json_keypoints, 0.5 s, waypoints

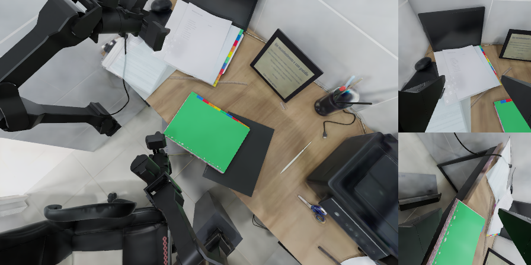R 103 95 75, 43 66 -62, 42 46 78, 86. L 352 312 292, 77 -1 -64, 1 -100 2, 86. Camera 137 -79 762, 14 14 -98, 70 -71 0
{"right": {"points": [51.5, 16.2, 149.3, 80.7, 70.6, 33.5, 125.7, 119.2, 116.3]}, "left": {"points": [259.3, 312.7, 368.5, 352.6, 259.1, 293.6, 351.3, 365.0, 291.0]}}

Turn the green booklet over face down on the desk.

{"right": {"points": [59.4, -1.1, 58.7, 109.6, 79.7, -31.6, 129.5, 109.3, 68.1]}, "left": {"points": [259.3, 312.8, 368.7, 352.7, 259.3, 293.7, 351.3, 365.3, 291.2]}}
